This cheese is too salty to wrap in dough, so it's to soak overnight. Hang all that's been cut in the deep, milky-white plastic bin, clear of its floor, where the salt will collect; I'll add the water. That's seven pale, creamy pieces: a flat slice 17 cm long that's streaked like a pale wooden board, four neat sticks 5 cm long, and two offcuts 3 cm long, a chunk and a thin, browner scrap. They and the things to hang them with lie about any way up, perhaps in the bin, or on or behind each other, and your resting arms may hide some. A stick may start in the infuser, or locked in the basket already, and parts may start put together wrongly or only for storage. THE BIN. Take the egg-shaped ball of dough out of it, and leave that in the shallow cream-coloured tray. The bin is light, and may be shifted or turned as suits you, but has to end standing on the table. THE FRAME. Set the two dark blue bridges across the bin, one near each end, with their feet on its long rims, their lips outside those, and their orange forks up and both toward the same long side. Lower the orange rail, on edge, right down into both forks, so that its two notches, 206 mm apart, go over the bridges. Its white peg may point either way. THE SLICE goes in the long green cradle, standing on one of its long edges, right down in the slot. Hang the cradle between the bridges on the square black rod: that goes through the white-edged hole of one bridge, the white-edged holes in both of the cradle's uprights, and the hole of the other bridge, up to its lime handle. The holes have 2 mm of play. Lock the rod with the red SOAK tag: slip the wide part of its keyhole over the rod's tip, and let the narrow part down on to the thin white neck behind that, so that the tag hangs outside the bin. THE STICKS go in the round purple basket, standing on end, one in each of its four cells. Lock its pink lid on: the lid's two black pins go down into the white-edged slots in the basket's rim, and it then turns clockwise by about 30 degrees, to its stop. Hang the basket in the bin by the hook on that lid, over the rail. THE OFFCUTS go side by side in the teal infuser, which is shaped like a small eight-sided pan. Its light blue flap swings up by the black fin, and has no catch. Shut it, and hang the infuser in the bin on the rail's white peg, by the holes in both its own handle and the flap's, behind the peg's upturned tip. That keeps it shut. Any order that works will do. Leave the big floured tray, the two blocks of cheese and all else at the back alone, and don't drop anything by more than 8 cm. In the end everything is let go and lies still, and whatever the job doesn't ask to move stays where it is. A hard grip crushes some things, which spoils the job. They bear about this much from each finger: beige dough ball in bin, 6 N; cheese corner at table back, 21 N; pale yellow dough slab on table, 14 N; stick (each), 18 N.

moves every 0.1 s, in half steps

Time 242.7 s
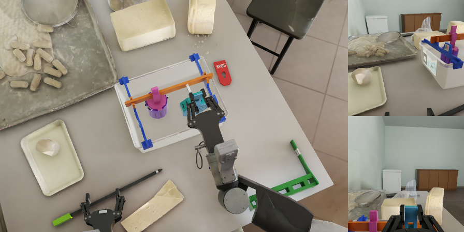C571 R513692329468477592594500533022e605698233 L452730274486531594599500515070e475684137

R495538509
R492528512
R494522513
R495518511
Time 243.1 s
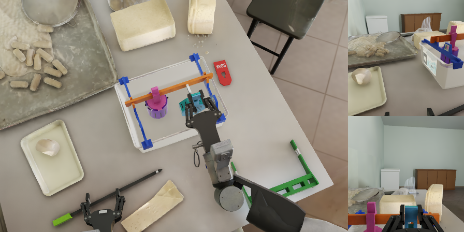C571 R512698332469477592595500532022e602699234 L452730274486531594599500515070e475684137

R495514509
R494512507
R494512505
R496512505
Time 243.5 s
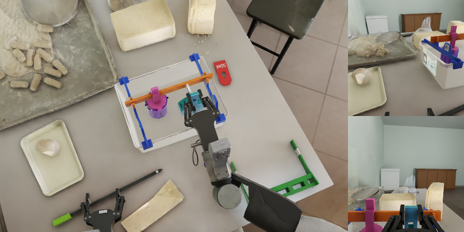C571 R511700333469477592595500532022e601700234 L452730274486531594599500515070e475684137

R496512505
R496510505
R498504501
hold
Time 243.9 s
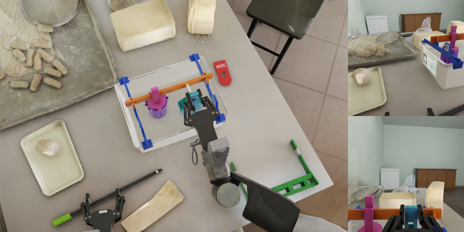C571 R511702334469477592595500532022e600700235 L452730274486531594599500515070e475684137

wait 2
R497500503
R496500507498496499490
R494500513
R494498519
R496498522
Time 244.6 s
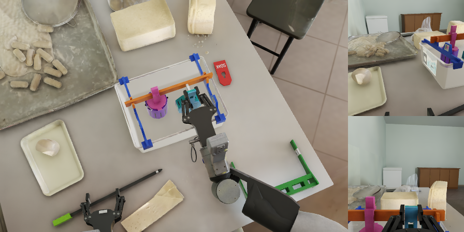C571 R509702336467478592594500534022e599700237 L452730274486531594599500515070e475684137

R496498522
R497498516
R498498514
R498500514
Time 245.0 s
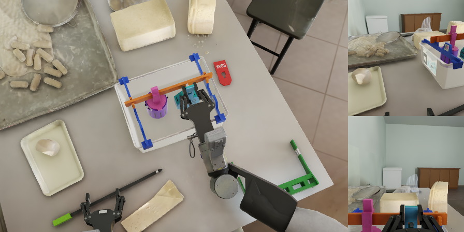C571 R508702339467478592594500534022e598700238 L452730274486531594599500515070e475684137

R498500514
R501504511
R502508507
R503506503
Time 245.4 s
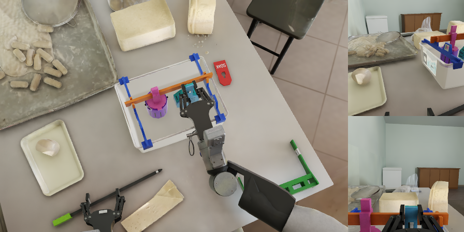C571 R508703340467478592594500534022e597700239 L452730274486531594599500515070e475684137

hold
hold
hold
hold
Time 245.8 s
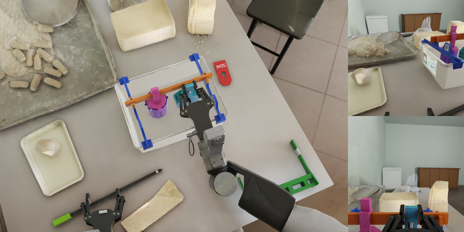C571 R508703340467478592594500534022e597700239 L452730274486531594599500515070e475684137

hold
hold
hold
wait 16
R500500500500500500514
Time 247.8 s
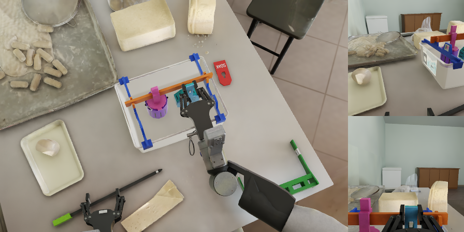C571 R508703340467478592594500534022e597700239 L452730274486531594599500515070e475684137

R500500500500500500510
R500500500500500500508
hold
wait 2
R506492479496498501500
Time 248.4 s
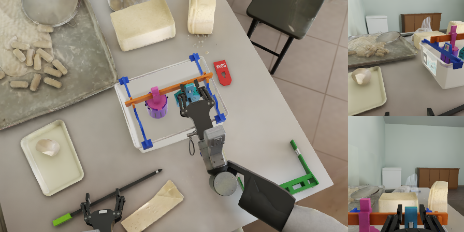C571 R509702340467478592594501534031e598700239 L452730274486531594599500515070e475684137

R515482456492496500500
R513488468480490498500
R507498492470484497500
R504492501470482497500
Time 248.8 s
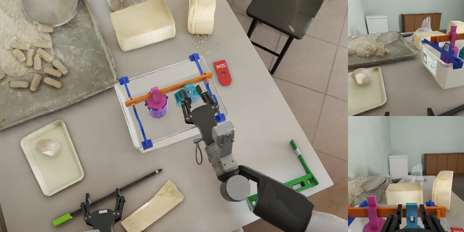C571 R510702335459494591591506541031e607696237 L452730274486531594599500515070e475684137

R504492501470480497500
R516494503470482496500
R527494506471484492500
R546498507470484489500
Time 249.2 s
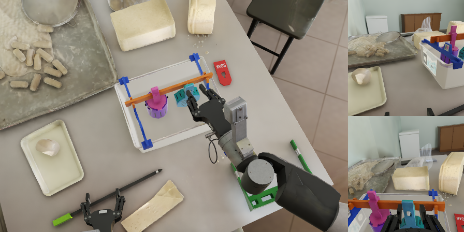C571 R513703336448518583585515550031e617689240 L452730274486531594599500515070e475684137

R560498507470486487500
R572500510473490484500
R574502509476492483500
R562502508483494487500
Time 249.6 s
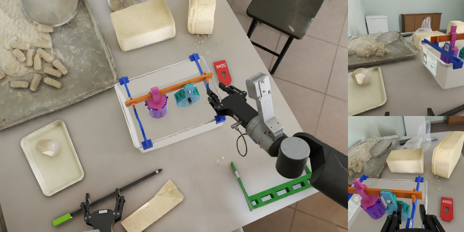C571 R527704337445538574583518553031e630676243 L452730274486531594599500515070e475684137

R563504506485496485500
R570512502480496484500
R574510505480496484500
R573514498480496482500
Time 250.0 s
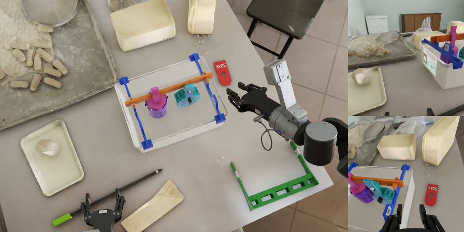C571 R540705338447554566583517553031e637665243 L452730274486531594599500515070e475684137

R575522493478498481500
R565522490480500484500
R563524483480502484500
R564528475478502481500
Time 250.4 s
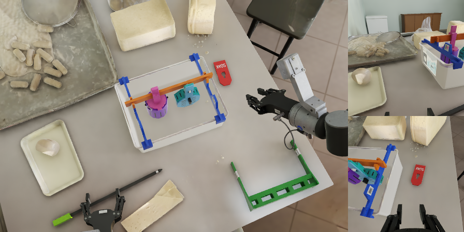C571 R553710335454569556585515550031e640658241 L452730274486531594599500515070e475684137

R555526476482502484500
R550528471482504484500
R550534463478506481500
R544530463482504484500
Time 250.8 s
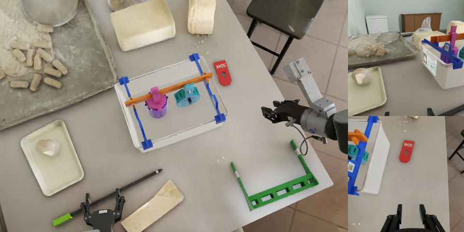C571 R564716328465581547588512546031e641657239 L452730274486531594599500515070e475684137

R540528462482504484500
R544534455478506483500e508476500
R539530459482504484500e509470505
R541532458482504482500
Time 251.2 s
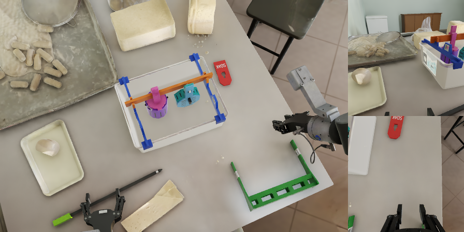C571 R572722320477590536591508540031e642653238 L452730274486531594599500515070e475684137

R541534453480504484500
R537530459482504484500
R525518478490502491500e506466514
R518514482492502493500e506464514
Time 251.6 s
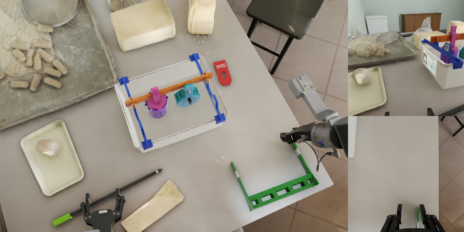C571 R578727314484595528593505538031e643650239 L452730274486531594599500515070e475684137

R523518478489502488500
R521518477490502491500
R518514482492500493500
R515512484493502496500e502482509
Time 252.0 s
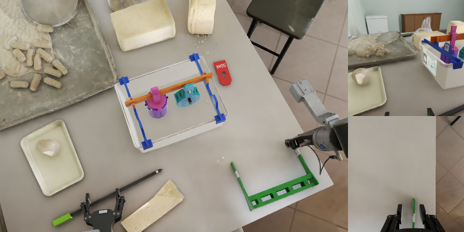C571 R582730310490597522593502535031e643647241 L452730274486531594599500515070e475684137

R512510489495502494500e501478511
R510510488495500494500
R510508488495500496500
R510510488495500496500
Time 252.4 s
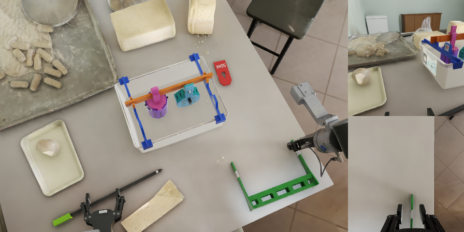C571 R584731308493598519594500535031e644644242 L452730274486531594599500515070e475684137

R509508490495500496500
R504506493
R502504494e500488506
R501502496
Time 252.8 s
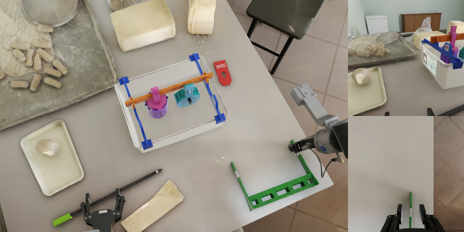C571 R585732307494598517594500534031e644643243 L452730274486531594599500515070e475684137

hold
hold
hold
R498516501501500498493
R499526504501500498493
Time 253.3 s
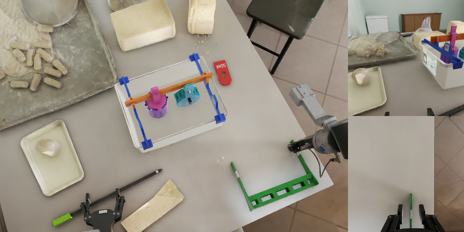C571 R584733308494598518594499534027e643642245 L452730274486531594599500515070e475684137

R502530501499500498495
R504524501
R502520501
R502516501
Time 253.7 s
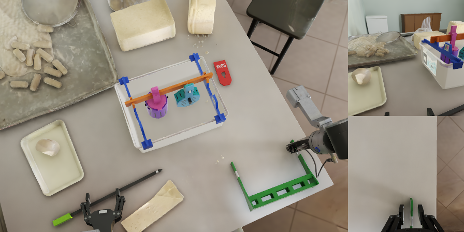C571 R584737308495598517594499534025e643640248 L452730274486531594599500515070e475684137

R502516501
R502516501
R502516501
R502512501
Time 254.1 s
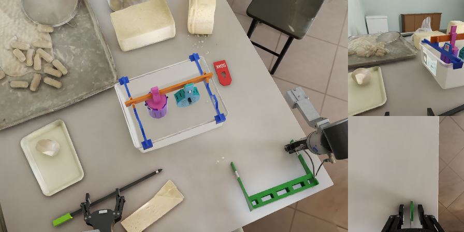C571 R584740309495598517594499534025e642639251 L452730274486531594599500515070e475684137

R502508499
R502504499
hold
hold
hold
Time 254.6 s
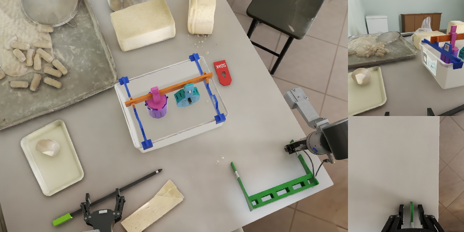C571 R584741309495598517594499534025e642638252 L452730274486531594599500515070e475684137

R502502501500500500475
R500500500500500500475
R500500500500500500487
hold
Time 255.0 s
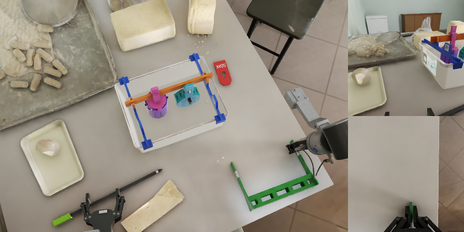C571 R585741309495598517594499534004e642639250 L452730274486531594599500515070e475684137

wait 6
R494474505505498506496
R487448509507498512497
R474446517514498525497
R467456526520496531496
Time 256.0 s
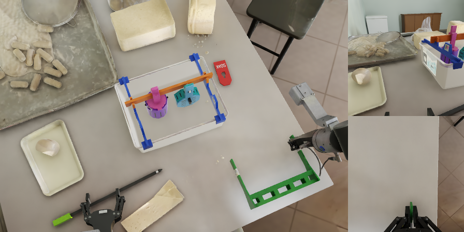C571 R581733311484596524592506538004e644644240 L452730274486531594599500515070e475684137

R470466518517496534497
R472466519518496532497
R474468517520496531497
R473468515520496531497
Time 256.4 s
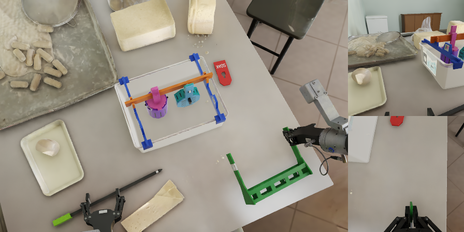C571 R575727315462585535587521544004e644649228 L452730274486531594599500515070e475684137

R477468508523496529497
R479468507526496526497
R481472501524498524496
R480472496527498522496
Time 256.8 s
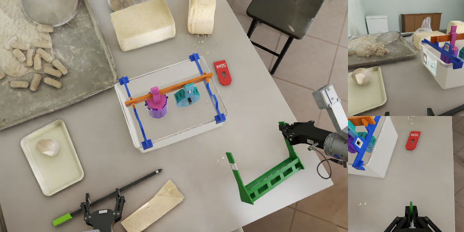C571 R571721317448571547582526551004e643651218 L452730274486531594599500515070e475684137

R482474491527498520497
R483476487527498520497
R483474487529500521496
R485476485530500519496e472526444
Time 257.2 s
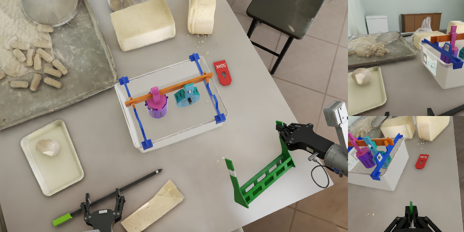C571 R566714315437548561576524560004e639653207 L452730274486531594599500515070e475684137

R487478486530500517496e471532448
R488476492530504519497
R487480494530504517497
R487482494533504516496
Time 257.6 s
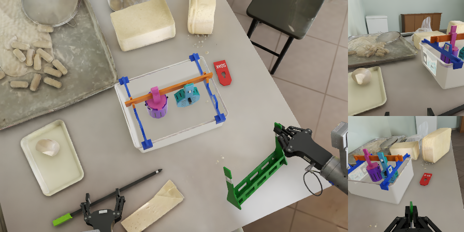C571 R563709313433525570574517565004e634659199 L452730274486531594599500515070e475684137

R489486495533508516496
R490488497531510515496
R490492499531512515496
R491494502532512513496
